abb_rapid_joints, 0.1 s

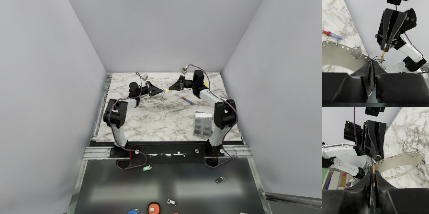R joints 15 105 74 21 -64 48, 392 -29 248, 19 98 -8, 51 -16 -85, 3. L joints -15 109 57 59 56 -80, 391 43 217, 33 -94 6, -28 -4 96, 3. Camera -169 50 952, 50 -1 -87, -1 -100 0
T_ROB_R: MoveAbsJ [15.2,105.0,73.7,20.9,-64.2,48.1], vmax, fine, tool0;
T_ROB_R: g_MoveTo 3.1;
T_ROB_L: MoveAbsJ [-14.6,108.9,57.2,58.8,56.4,-79.7], vmax, fine, tool0;
T_ROB_L: g_MoveTo 2.8;

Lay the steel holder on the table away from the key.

T_ROB_R: MoveAbsJ [15.5,103.5,72.6,21.5,-64.0,40.9], vmax, fine, tool0;
T_ROB_R: g_MoveTo 0.0;
T_ROB_L: g_MoveTo 0.0;
